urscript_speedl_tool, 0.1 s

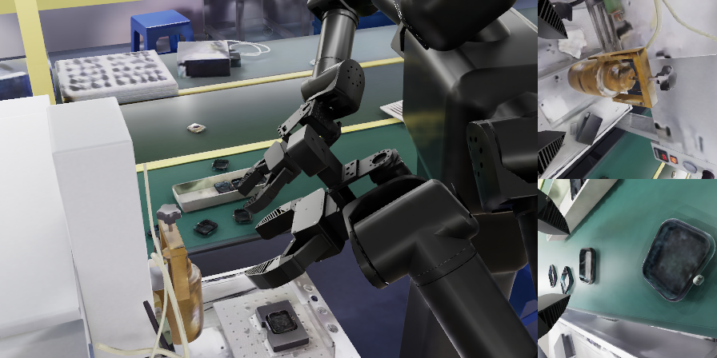R -52 721 1115, -68 72 -14, 20 0 -98, 66. L -31 534 677, -81 58 12, 14 -1 99, 94. Camera 765, 0 51 86, 100 0 0

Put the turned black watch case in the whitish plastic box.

speedl(in_tool([0.015, 0.026, -0.013, -0.05, 0.93, 0.01]), a=5) # right
rq_move(76) # right
speedl(in_tool([0.000, 0.000, 0.000, 0.00, 0.00, 0.00]), a=5) # left
rq_move(0) # left
